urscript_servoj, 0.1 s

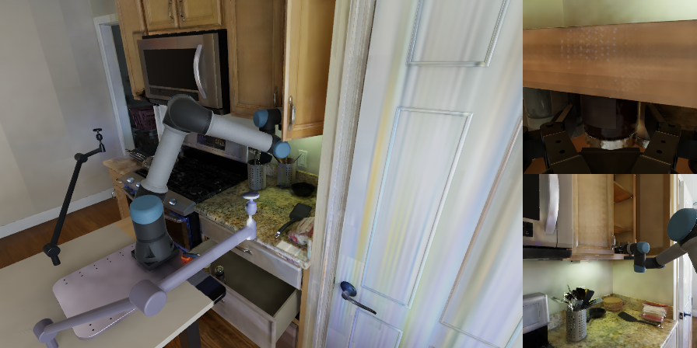R joints -211 -63 87 -204 -81 180, 769 -256 551, 93 -37 1, 37 93 0, 63. Camera -402 -888 790, 71 57 -40, 63 -78 0
servoj([-3.6783, -1.1052, 1.5169, -3.5573, -1.4099, 3.1432])
rq_move(65)

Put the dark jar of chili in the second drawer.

servoj([-3.6732, -1.0662, 1.4591, -3.5375, -1.4146, 3.1431])
